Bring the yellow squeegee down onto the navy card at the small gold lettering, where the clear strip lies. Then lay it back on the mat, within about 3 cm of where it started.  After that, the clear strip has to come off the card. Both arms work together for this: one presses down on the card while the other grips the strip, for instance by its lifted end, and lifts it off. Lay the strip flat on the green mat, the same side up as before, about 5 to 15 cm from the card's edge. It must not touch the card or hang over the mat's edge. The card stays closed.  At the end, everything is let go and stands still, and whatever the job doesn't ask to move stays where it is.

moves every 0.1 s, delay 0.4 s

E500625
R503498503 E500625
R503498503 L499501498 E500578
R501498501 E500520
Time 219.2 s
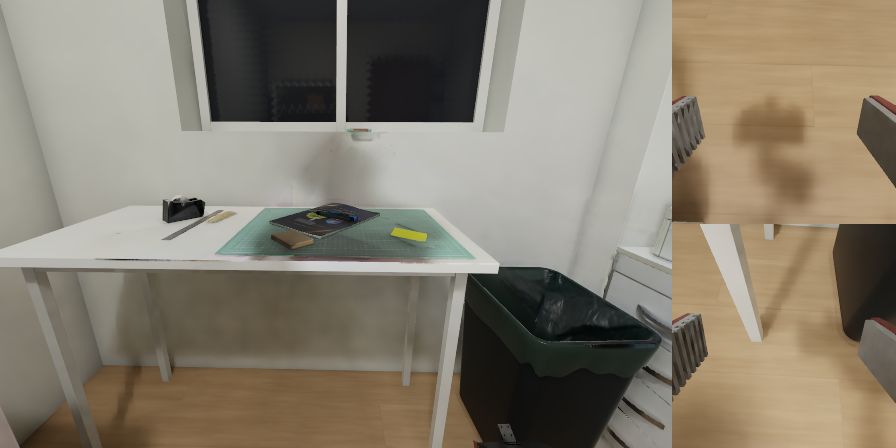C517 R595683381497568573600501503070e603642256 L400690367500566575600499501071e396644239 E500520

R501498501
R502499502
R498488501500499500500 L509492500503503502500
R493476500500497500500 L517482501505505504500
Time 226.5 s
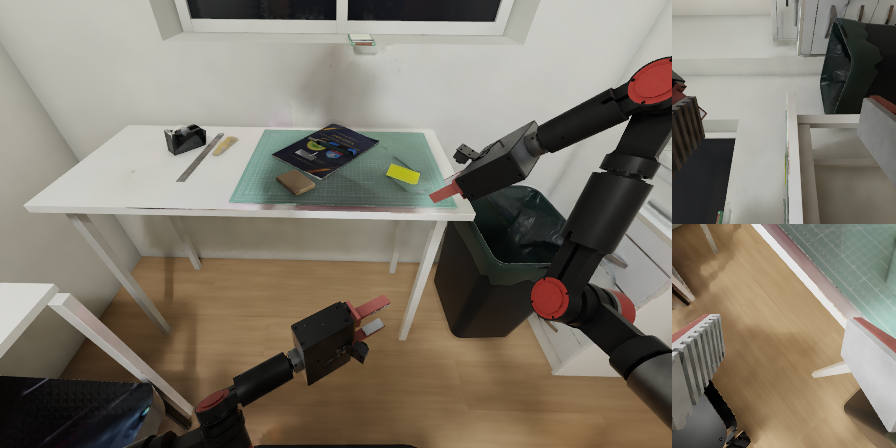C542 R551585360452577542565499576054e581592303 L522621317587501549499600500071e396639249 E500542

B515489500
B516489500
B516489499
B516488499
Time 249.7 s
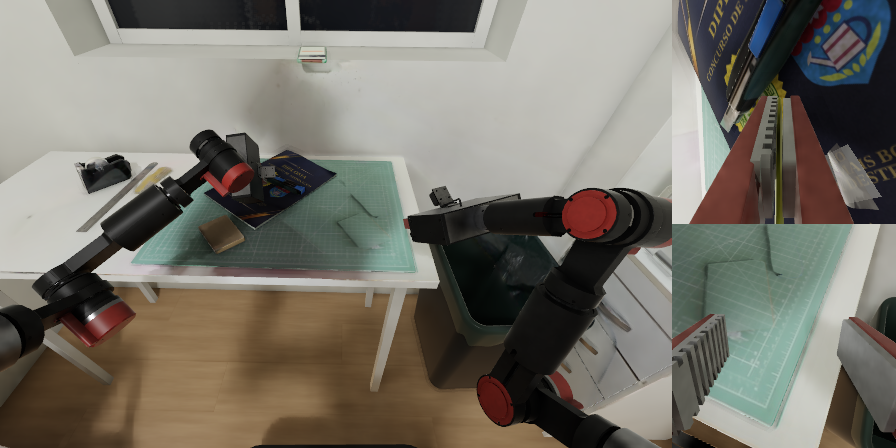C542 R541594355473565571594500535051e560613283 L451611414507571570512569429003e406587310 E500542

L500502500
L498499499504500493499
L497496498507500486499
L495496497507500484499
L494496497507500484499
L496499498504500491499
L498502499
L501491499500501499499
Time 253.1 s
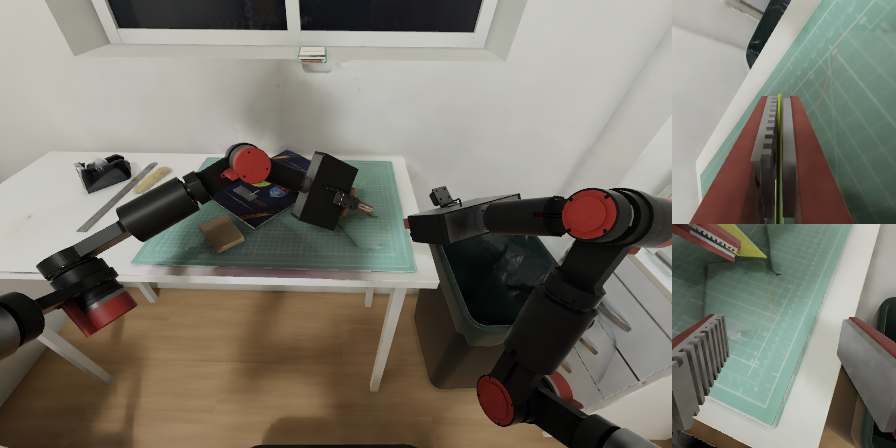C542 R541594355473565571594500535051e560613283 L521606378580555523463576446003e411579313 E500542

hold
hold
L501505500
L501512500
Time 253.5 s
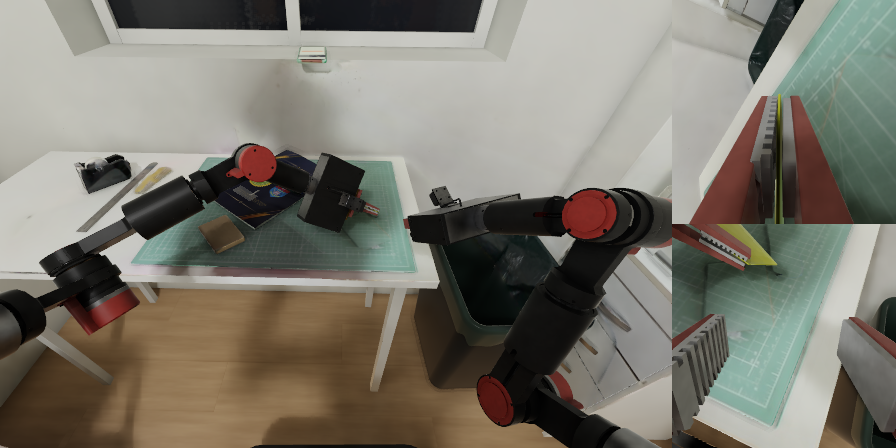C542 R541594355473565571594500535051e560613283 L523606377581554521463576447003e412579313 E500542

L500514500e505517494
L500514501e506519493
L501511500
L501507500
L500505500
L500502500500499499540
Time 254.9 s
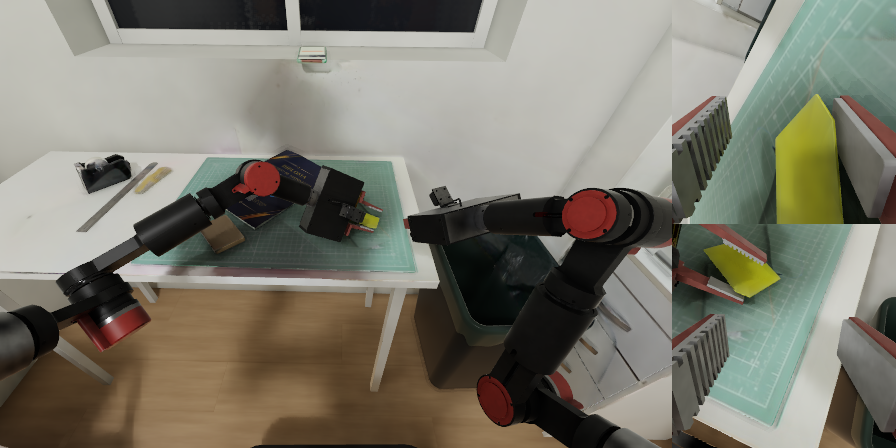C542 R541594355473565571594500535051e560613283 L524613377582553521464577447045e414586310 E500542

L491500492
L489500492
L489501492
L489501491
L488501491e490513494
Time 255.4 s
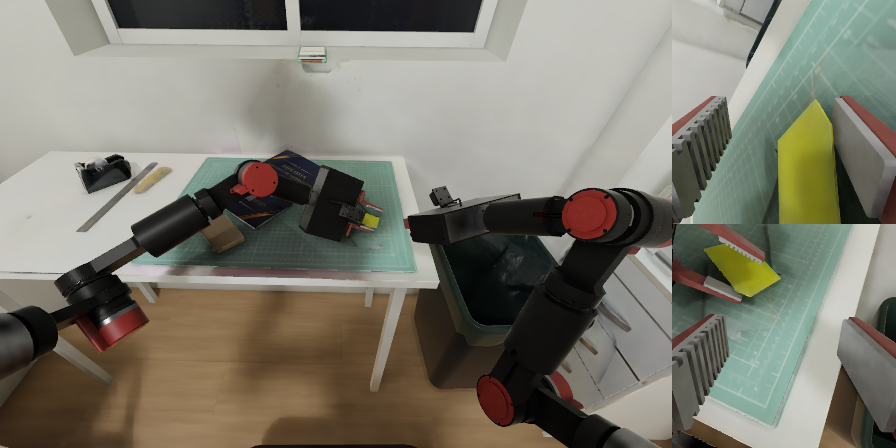C542 R541594355473565571594500535051e560613283 L523612376582553521464577448045e413586310 E500542

L489491495499500500500e494505498
L490483497497500500500
L480472498495500500500
L471467497493500499500
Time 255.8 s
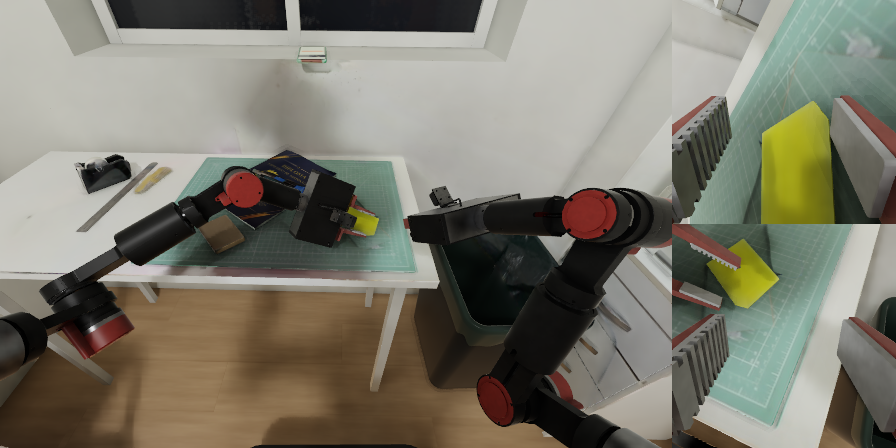C542 R541594355473565571594500535051e560613283 L518613372582553521464577448045e407589309 E500542

L466469496492500498460
L464471496492501499460
L463472496491501499465
L463472495490500498477
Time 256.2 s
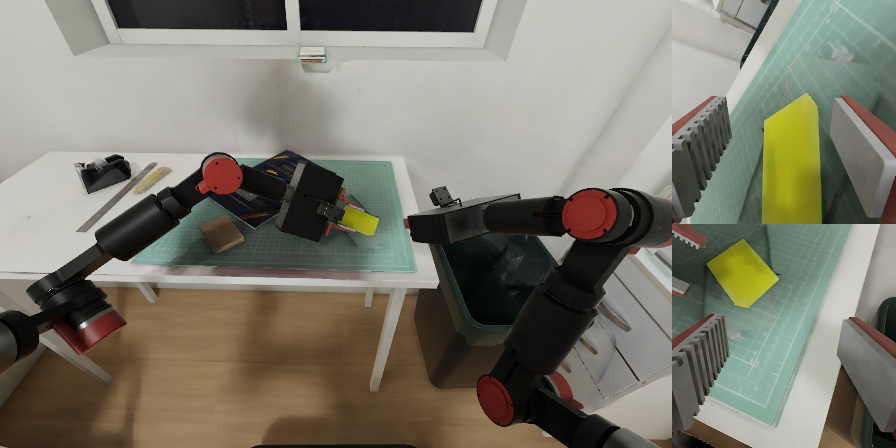C542 R541594355473565571594500535051e560613283 L511605370582555518464573443045e402588310 E500542

L467477496491500499489
L472480497492501499500e494491501
L485489499489496499500e501498500
L497497499485491499500
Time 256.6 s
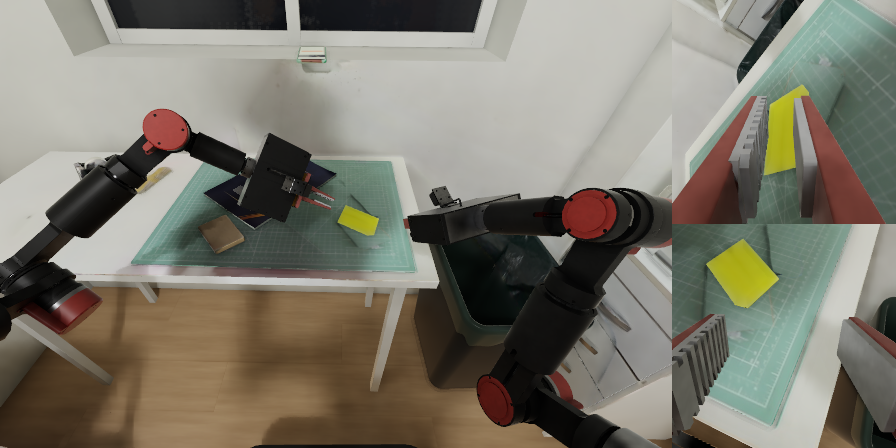C542 R541594355473565571594500535051e560613283 L496592367583554509465566434006e393582311 E500542

L500499500492495499500
hold
hold
hold
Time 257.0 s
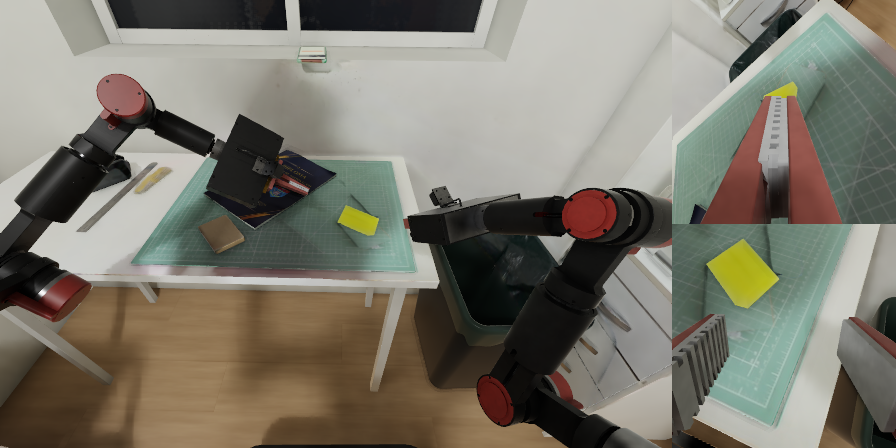C542 R541594355473565571594500535051e560613283 L486586367584554505469554422000e390578311 E500542

B504503500
B507507500
B510510500
B512513500
B512514500
B512514500
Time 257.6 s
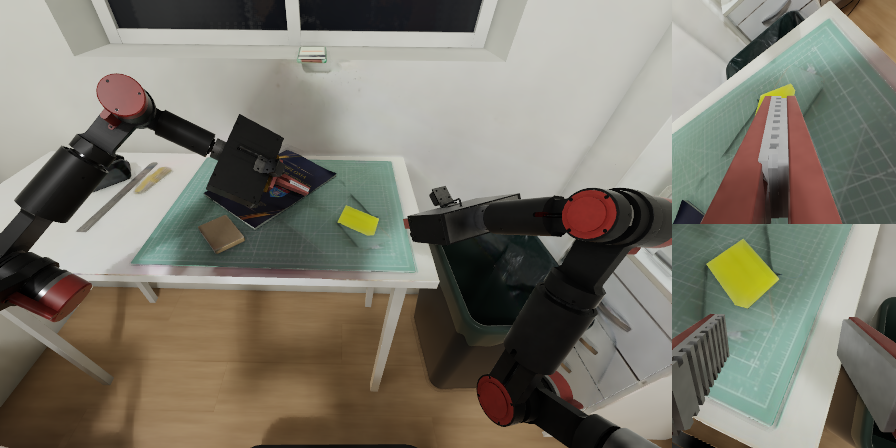C542 R541594356473565571594500535051e560613284 L486585367584554505472551419000e389578311 E500542

B512515500
B513514500
B513515500
B513514500
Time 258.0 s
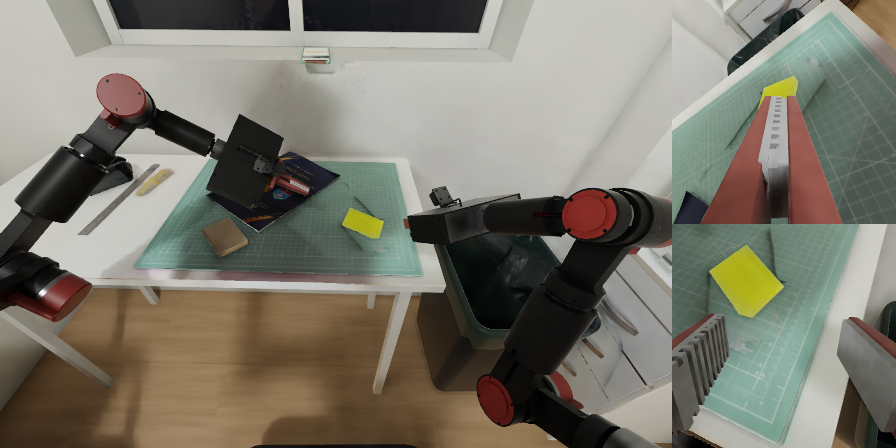C542 R542593358473565571593500535051e561612285 L487584369584554505472551419000e391577313 E500542

B512515500
B512514500
B512514500
B512514500
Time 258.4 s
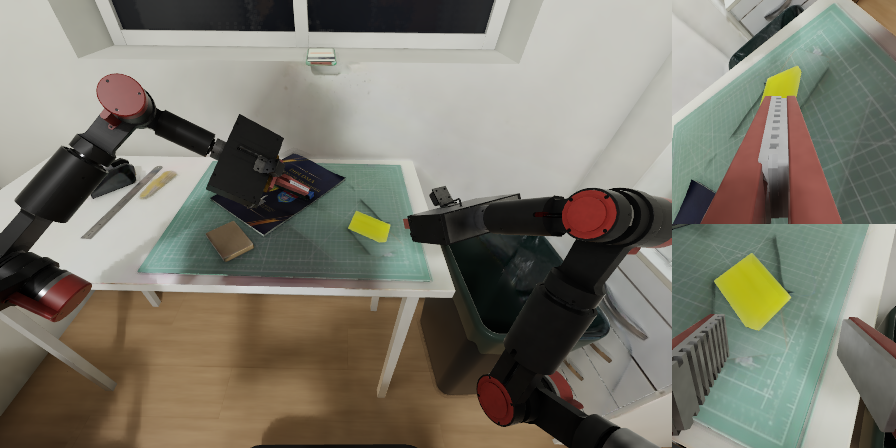C543 R538598357473565571594500535050e558617284 L484589368584554504471551419000e387582312 E500542

B512514500
B512515500
B513515500
B513515500
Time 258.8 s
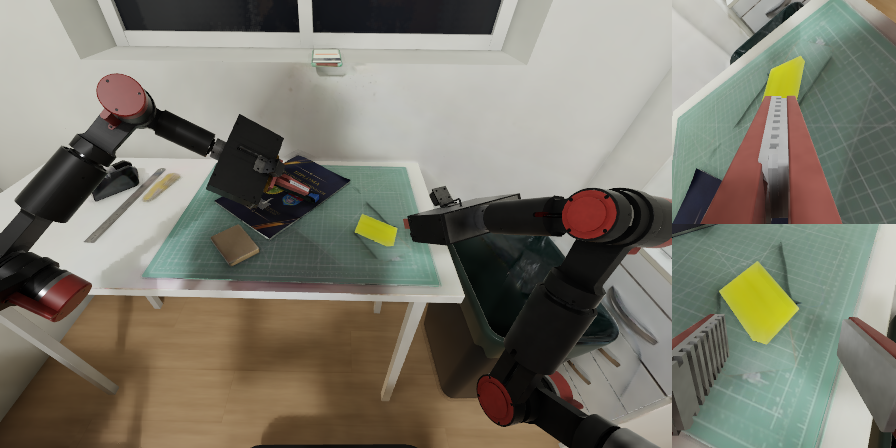C541 R542593358473565571593500536050e562612286 L488584369584554505472551419000e392577313 E500542

B513514500
B512514500
B512514500
B512514500
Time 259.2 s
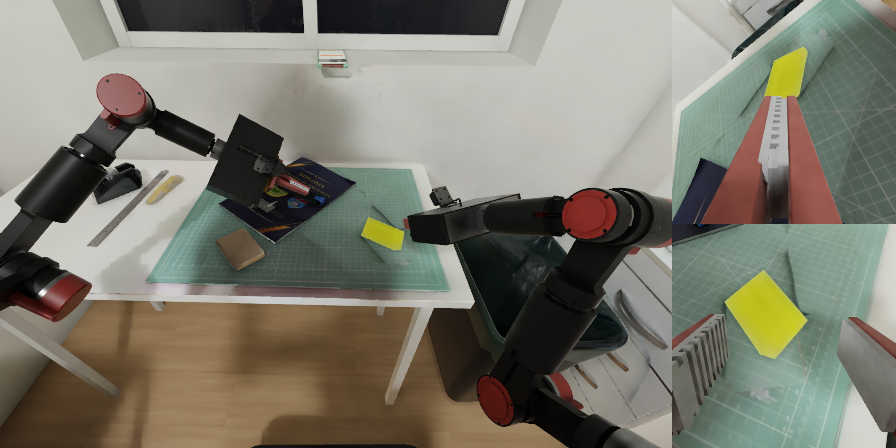C541 R537594363472565571593500536050e557613290 L482585373584554505472551419000e386578317 E500542

B512515500
B513515500
B513515500
B513514500
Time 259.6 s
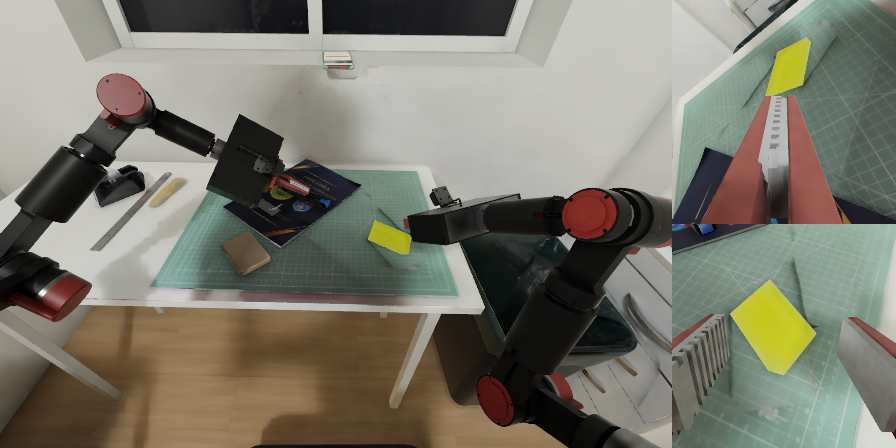C543 R540594356473565571593500535050e560613284 L486585367584554505472551419000e389578312 E500542

B512514500
B512514500
B512514500
B512514500
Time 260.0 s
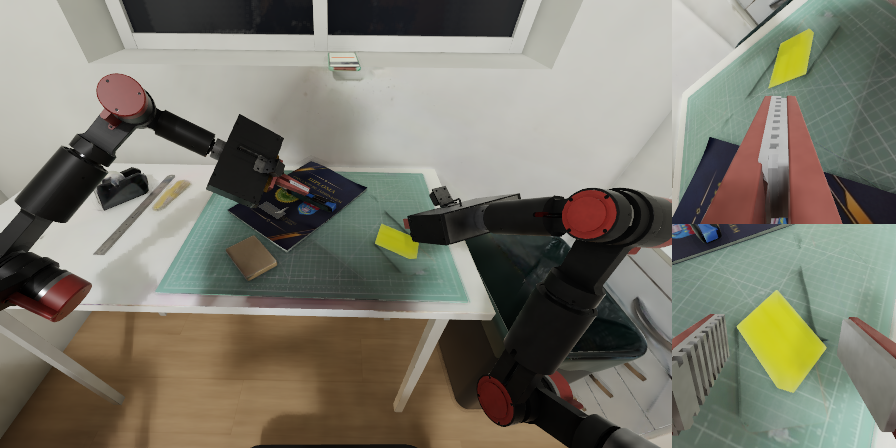C543 R542594358473565571594500535050e561612285 L487585369584554505472551419000e391578313 E500542

B512514500
B512514500
B509511500
B506507500
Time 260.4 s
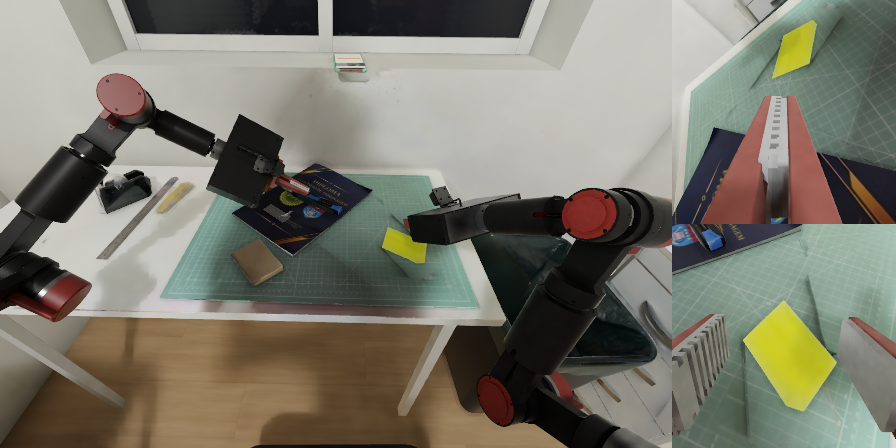C542 R541594357473565571594500535050e560613285 L486585368584554504471551419000e389578314 E500542

B504504500
hold
hold
hold
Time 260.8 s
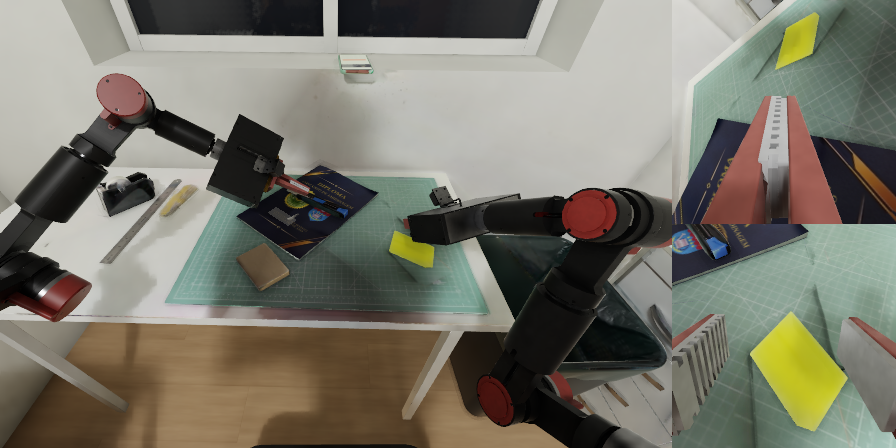C542 R536593357472565571593500536050e557612285 L481585367584554505472551419000e386578311 E500542

hold
L499502502499498501500e501501500
L494506507496494501500e503507498
L487511515492488501500e505515496
L481518521489483502500e507521494
L473523525487478501500e509525492
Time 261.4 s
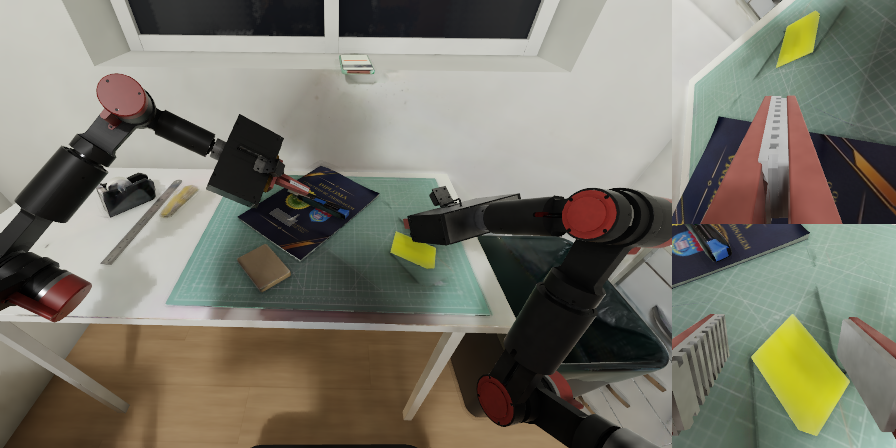C542 R543598358473565571594500535050e562617286 L488589369584554505472551419000e392583313 E500542

L466528528485474501500e509529489
L461532527483472500500e511528488
L457534524482471499500e511528487
L456535519483471499500e510525487
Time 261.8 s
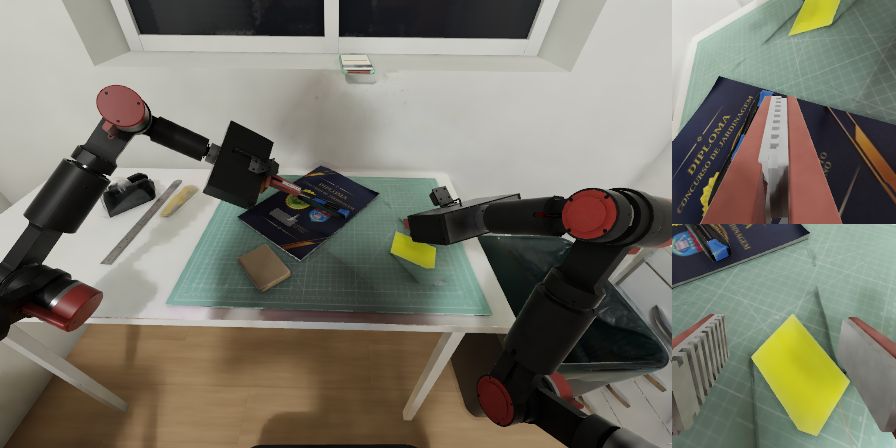C542 R543598358473565571594500535050e562617286 L481595376581557515490539408000e394589312 E500542

L460532513485475499500e508522487
L468526508489481499500e507515490
L481516504493488499500e504510494
L493506501497496500500e502503498
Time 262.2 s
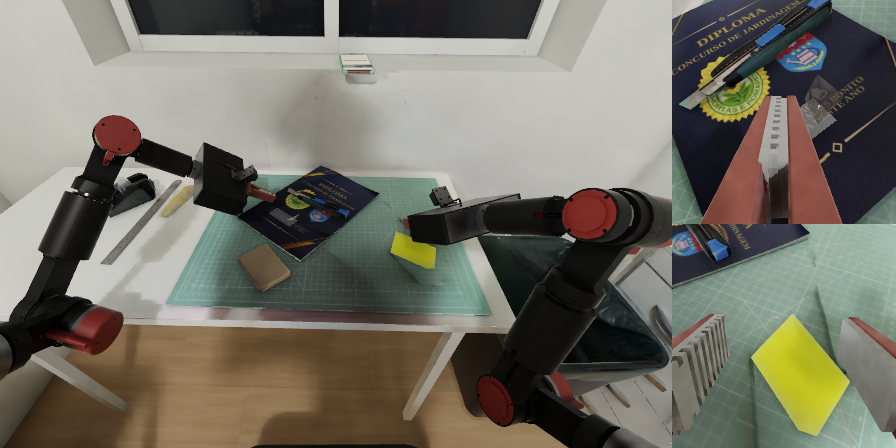C542 R543598358473565571594500535050e562617286 L464608388571562533531514406000e398601307 E500542

hold
hold
hold
hold
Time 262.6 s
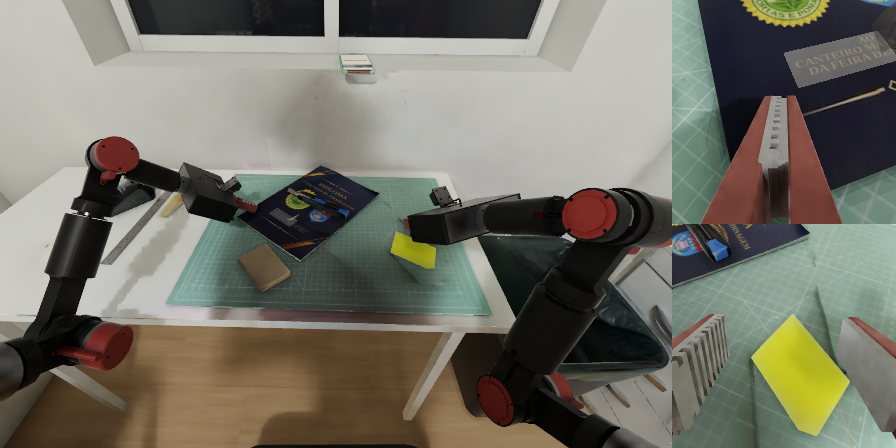C542 R543598358473565571594500535050e562617286 L452617391563567539553500415000e401607303 E500542

R497499502501499500500e500500500
R487497508502496499500e501499502
R473495515503492498500e501496505
R460495520505488497500e502495507
R450497522505485497500e503494508
R442500522504484498500e503492510
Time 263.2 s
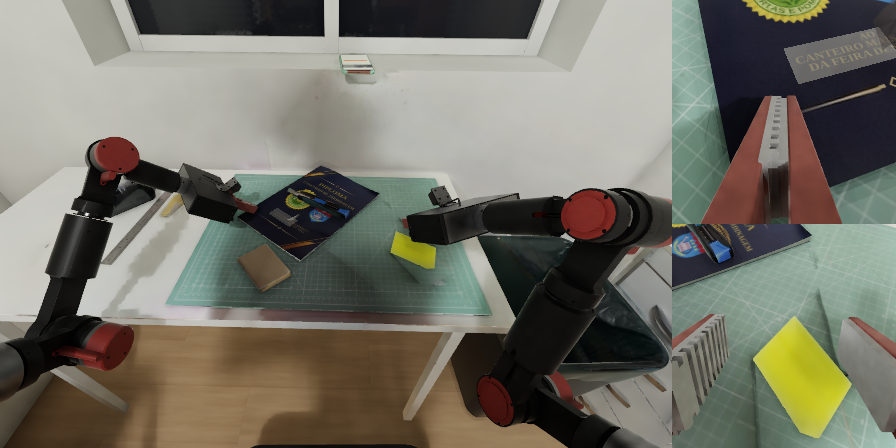C542 R541598358472564571593500537050e562616286 L452618391563567539553500415000e401607303 E500542

R438504520504484499500e504491511
R437509517503484500500e504491511
R441514516501486501500e504490512
R447518515499488502500e504489512
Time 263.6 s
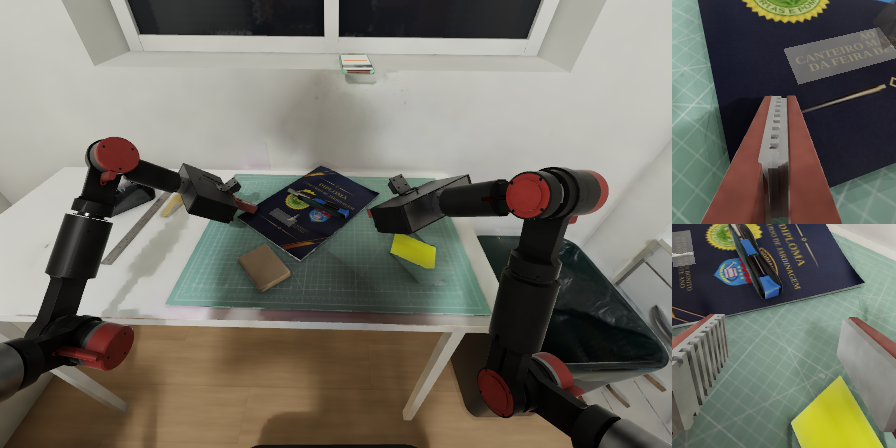C542 R521597367460561568584494554050e563614289 L452618391563567539553500415000e401607303 E500542

R455521515498491503500e504489511
R464521515498494504500e504491510
R473521514497496503500e504491509
R482518513497498503500e503492507
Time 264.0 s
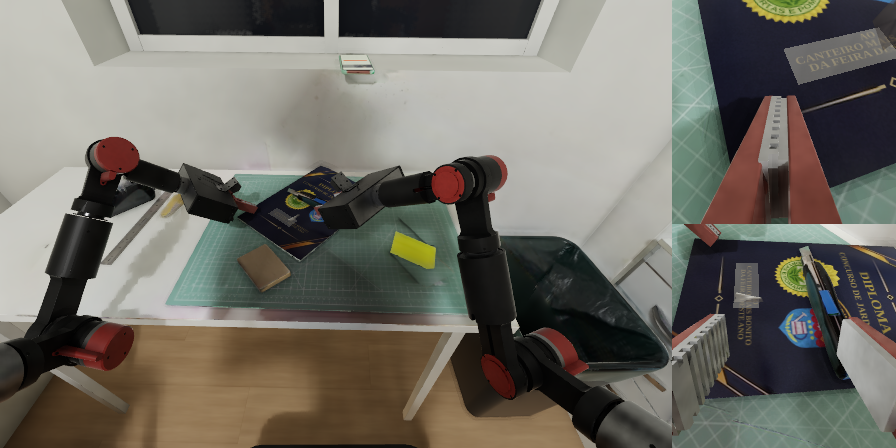C542 R495602374445559559569492572050e565611293 L452618391563567539553500415000e401607303 E500542

R489513510498500502500e502495505
R495507506e502497503
R499502503e501499501
hold
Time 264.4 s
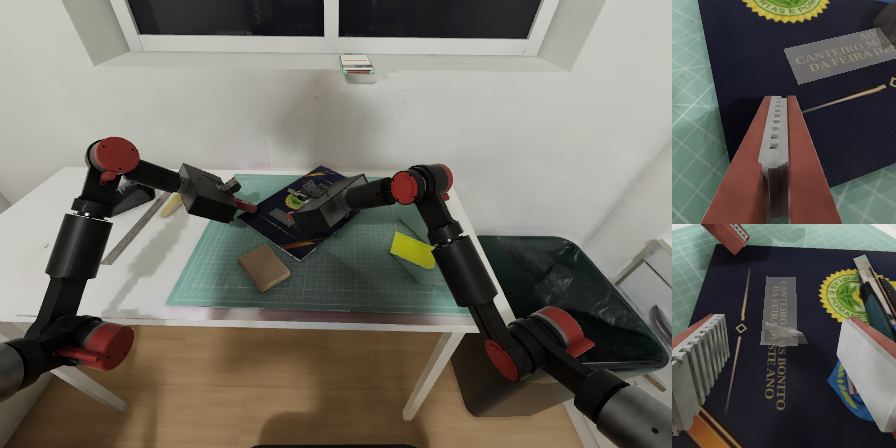C542 R480611380437558552563499578050e566607297 L452618391563567539553500415000e401607303 E500542

hold
hold
hold
L500501500
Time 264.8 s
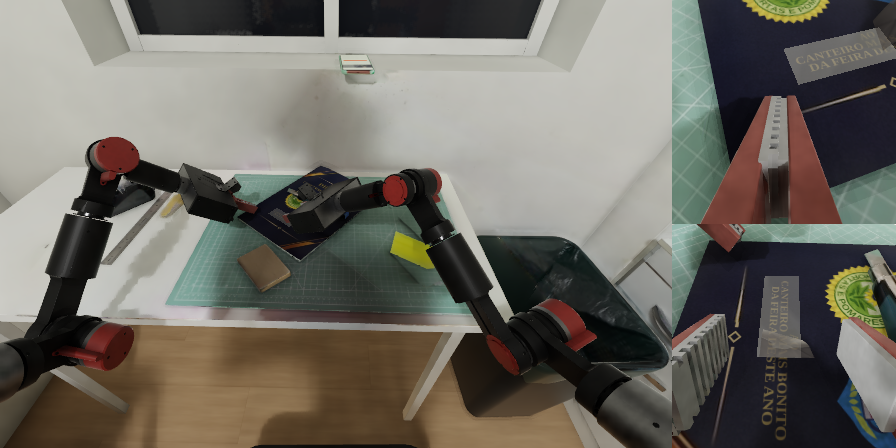C542 R478614382437558551563500578050e567606299 L452618391563567539553500415000e401607303 E500542

L500503500
L500504500
L500504500
L500504500500499499500
L500502500
L500503500
L500503500
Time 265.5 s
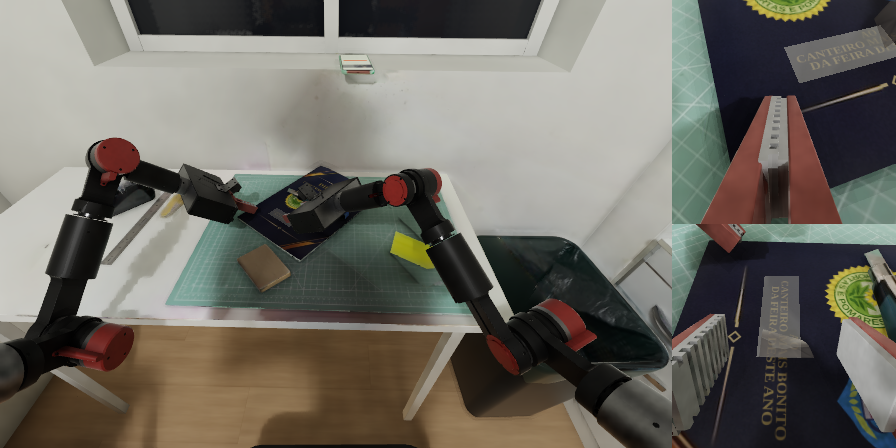C542 R478614382437558551563500578050e567606299 L452618391563567539553500415000e401607303 E500542

L500504500
L500504500
L500504500
L500503500
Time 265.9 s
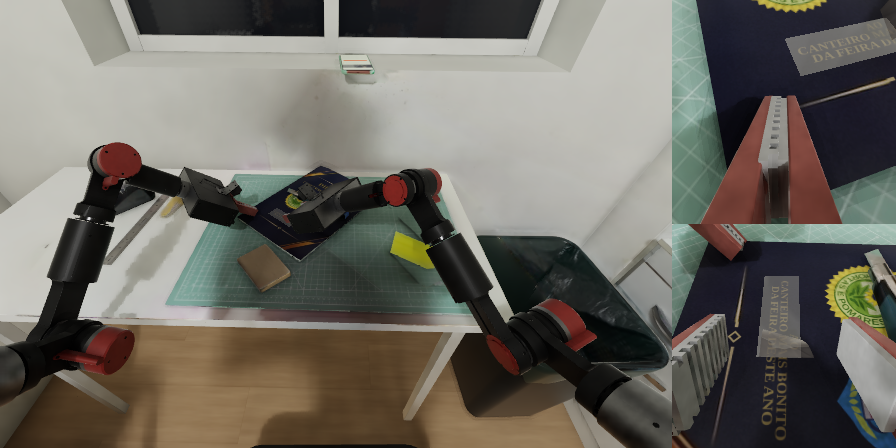C542 R478614382437558551563500578050e567606299 L452620391563567540554500416000e401608302 E500542

L500500500
hold
hold
hold
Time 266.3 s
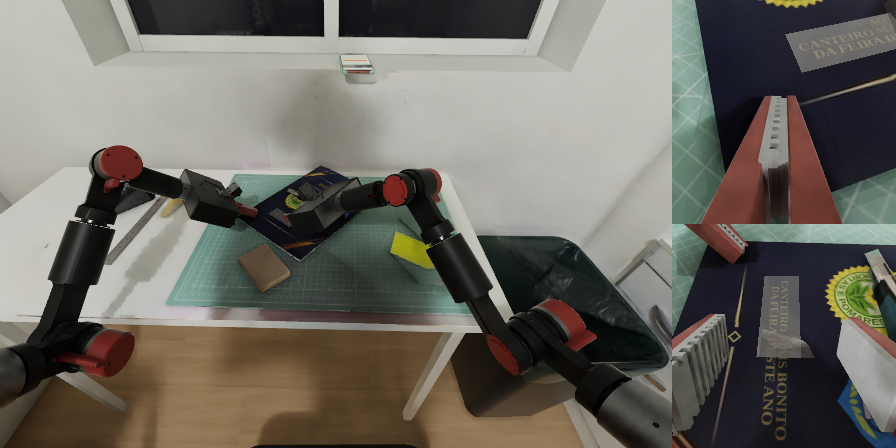C542 R478614382437558551563500578050e567606299 L452621391563566540554500416000e401609301 E500542

L500501500
L500502500
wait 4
R498505503
R496509505500500501500
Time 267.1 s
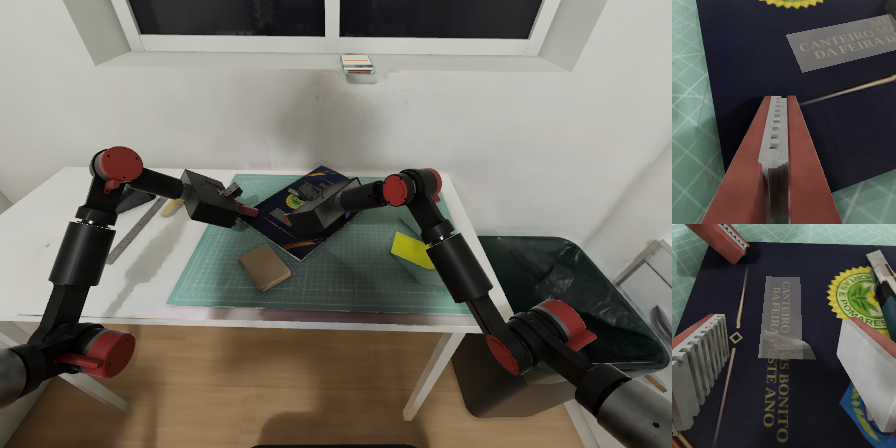C542 R478614382437558551563500578050e567606299 L452621391564566540554500416000e401609301 E500542

R496511506
R497508505
R498508501e491504493
R499509500e491506491
R499506499499501501495
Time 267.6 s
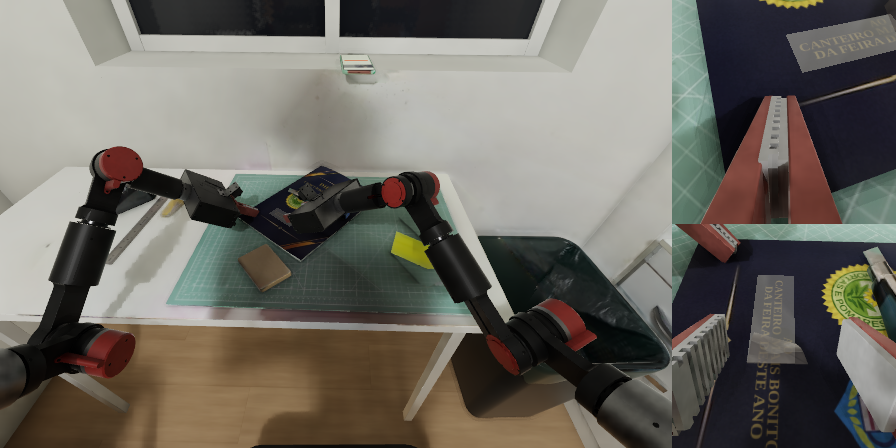C542 R477616385437557552563500577050e566606298 L452621391564566540554500416000e401609301 E500542

R500501500500501500495
R500500500500500500492
R500500500500500500492
R500500500500500500492
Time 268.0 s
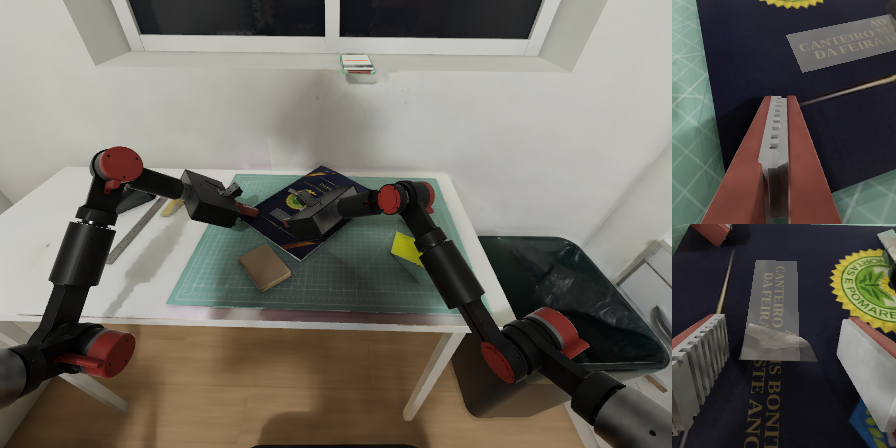C542 R476620385436557552563500578050e564607296 L452621391564566540554500416000e401609301 E500542

R500499500500500500492
R500499500500500500492
R500500500500500500492
R501500500500500500492
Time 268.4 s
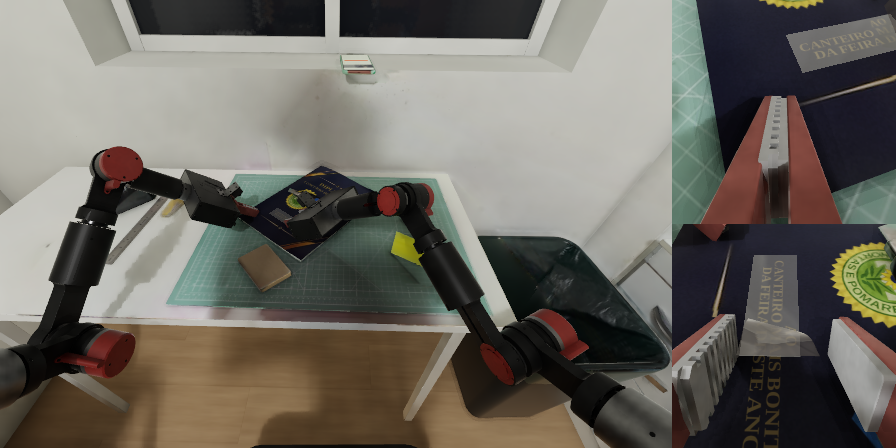C542 R477621385437558552563500577041e564607296 L452621391564566540554500416000e401609301 E500542

R500500500500500500492
R500500500500500500492
R500499500500500500492
R500499500500500500495
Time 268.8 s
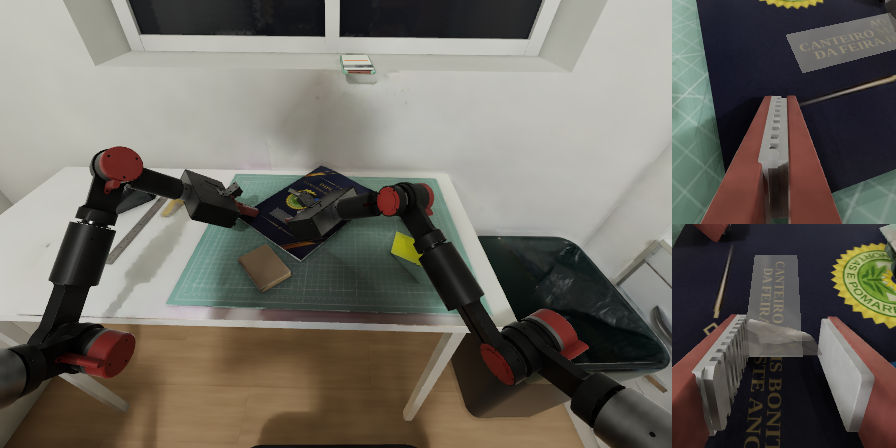C542 R476621385437558552563500577031e564607296 L452621391564566540554500416000e401609301 E500542

R500500500500500500495
R502488499500500500506
R504475497
R514466488
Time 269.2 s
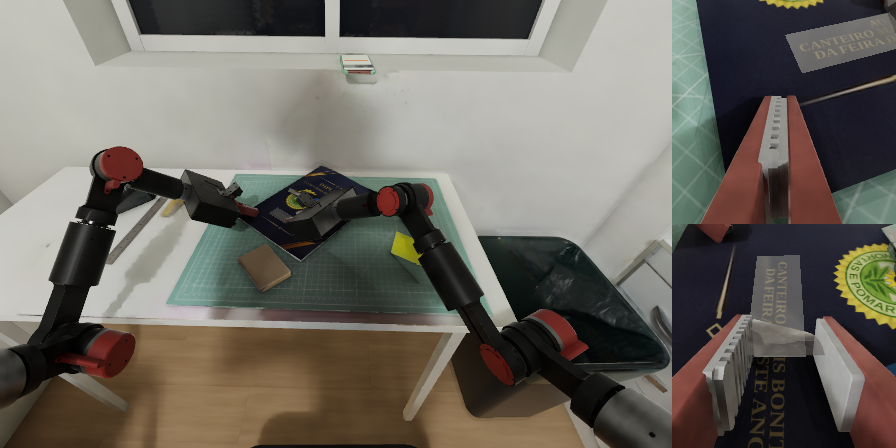C542 R476621385436558552563501577028e564607296 L452621391564566540554500416000e401609301 E500542

R524462481
R516479489e500502498
R504496498e495501496
hold
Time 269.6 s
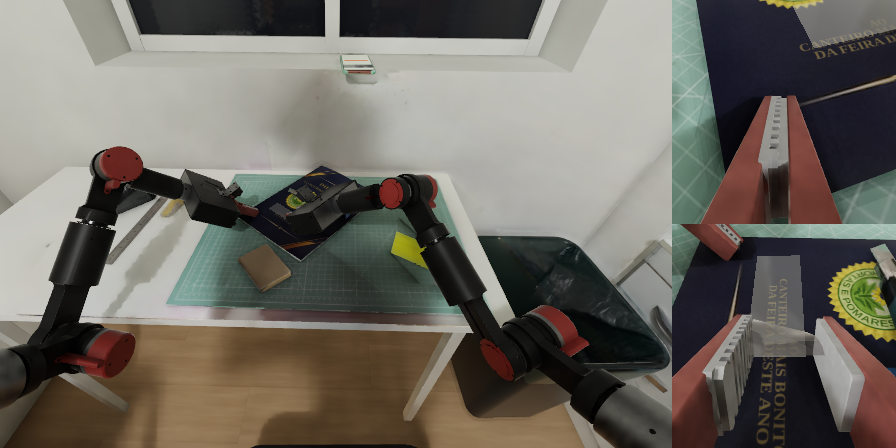C542 R478614383436558551563501578028e564606297 L452621391564566540554500416000e401609301 E500542

hold
hold
R502500498e502502499
R510501495499500502500e506508497
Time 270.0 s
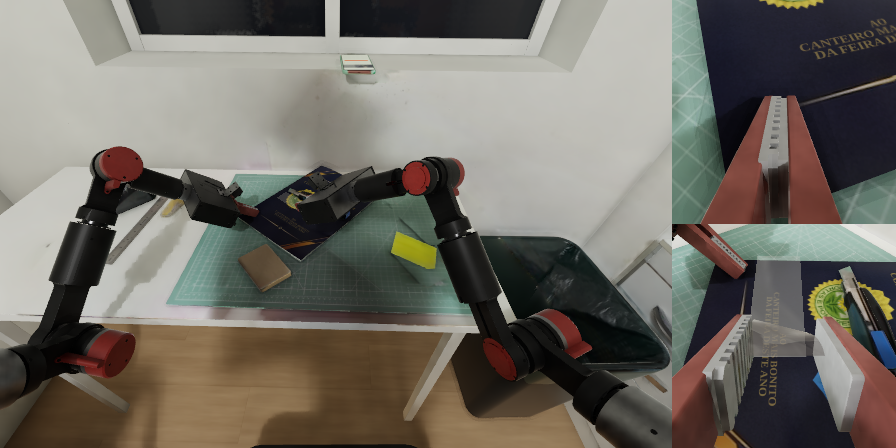C542 R484605380437557553564500577028e565607297 L452621391564566540554500416000e401609301 E500542

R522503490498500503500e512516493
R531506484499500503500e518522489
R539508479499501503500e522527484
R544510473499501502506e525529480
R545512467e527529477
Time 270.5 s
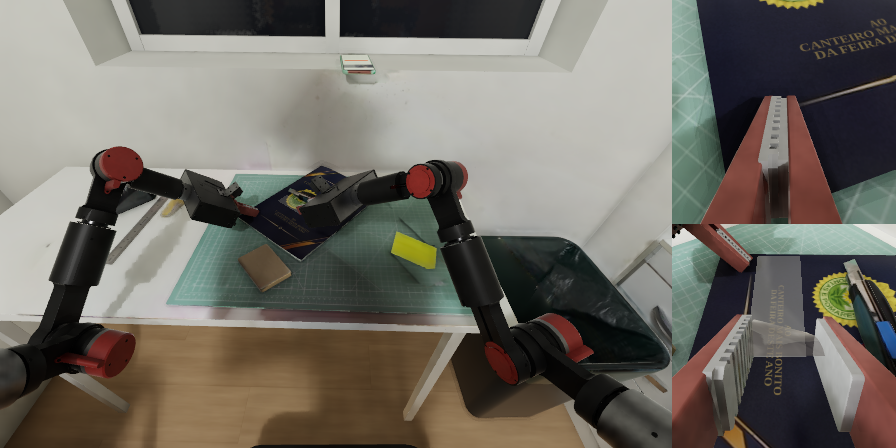C542 R486606378435557551563502577028e567609295 L452621391564566540554500416000e401609301 E500542

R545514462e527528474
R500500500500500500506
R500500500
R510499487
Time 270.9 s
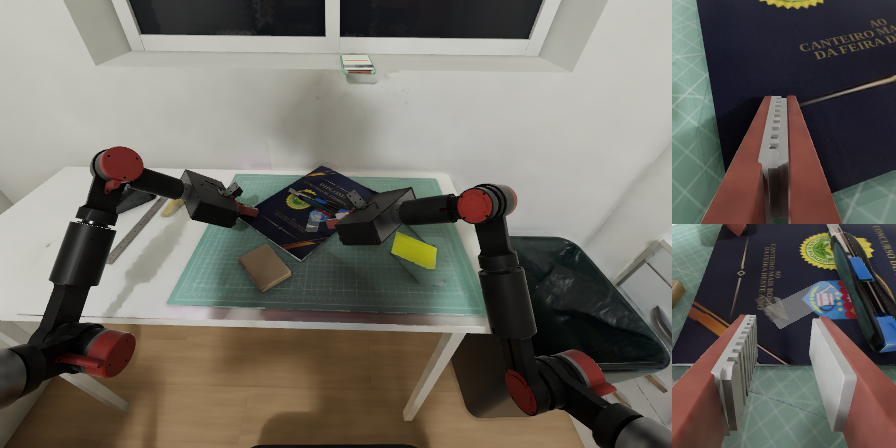C542 R503609367434555551564505577024e576620289 L453621391564566540554500416000e401609301 E500542

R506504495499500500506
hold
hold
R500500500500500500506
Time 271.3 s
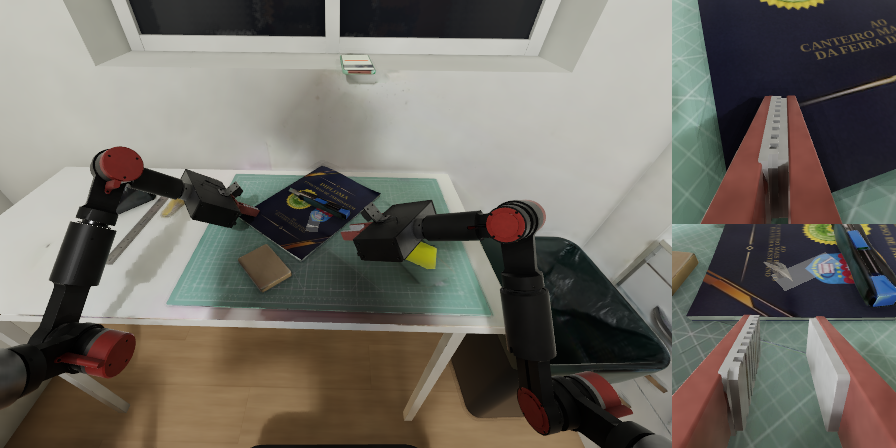C542 R510611361433554551563505577021e580625285 L453621391564566541554500416000e401609301 E500542

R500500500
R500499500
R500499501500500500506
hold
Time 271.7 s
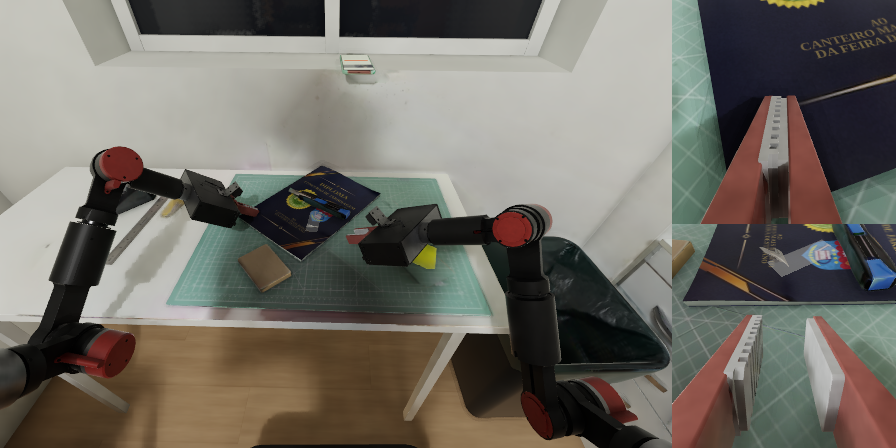C542 R511612361434555551564505577018e581626284 L452621391564566541554500416000e401609301 E500542

hold
R500500500500500500506
hold
hold
